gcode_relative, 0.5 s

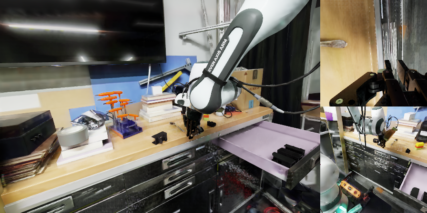R 574 49 369, 31 -3 -95, -95 1 -31, 13. Camera 89 383 657, 91 -36 -23, -38 -92 -7

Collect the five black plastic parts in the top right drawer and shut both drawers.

G91 G1 X47.1 Y91.2 Z42.9 A2.8 B14.9 C18.3 S79.6
